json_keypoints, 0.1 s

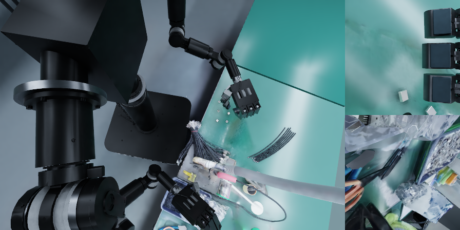R 407 -516 69, 1 -65 -76, -29 72 -63, 109, tips -113 -44 143, -155 -166 132, -130 -188 132, -104 -207 124. L 523 55 68, 0 13 -99, 92 -38 -5, 23, tips -112 70 128, -96 96 124, -73 116 124, -50 133 116. Base. Camera 254 -320 920, -6 31 -95, 98 19 0
{"right": {"points": [405.9, -438.3, 159.7, 425.9, -563.2, 109.2, 388.9, -469.7, 28.2], "thumb": [-112.6, -43.6, 142.9], "index": [-154.9, -166.1, 131.9], "middle": [-130.3, -188.4, 131.6], "ring": [-104.0, -207.2, 124.0]}, "left": {"points": [523.2, 40.0, 187.5, 543.0, 46.8, 67.4, 503.6, 63.2, 69.4], "thumb": [-112.5, 69.7, 127.5], "index": [-95.5, 95.9, 123.8], "middle": [-72.9, 115.6, 124.4], "ring": [-49.6, 132.9, 116.4]}, "base": [0.0, 0.0, 0.000]}

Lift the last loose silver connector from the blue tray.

{"right": {"points": [405.9, -438.7, 159.1, 425.9, -563.6, 108.5, 389.0, -470.2, 27.6], "thumb": [-112.6, -43.9, 142.8], "index": [-154.8, -166.0, 131.9], "middle": [-130.3, -188.4, 131.5], "ring": [-103.9, -207.0, 124.0]}, "left": {"points": [523.3, 40.0, 187.7, 542.8, 46.9, 67.6, 504.1, 62.9, 69.6], "thumb": [-112.6, 69.7, 127.5], "index": [-95.2, 95.5, 123.6], "middle": [-72.7, 115.4, 124.4], "ring": [-49.4, 132.6, 116.3]}}
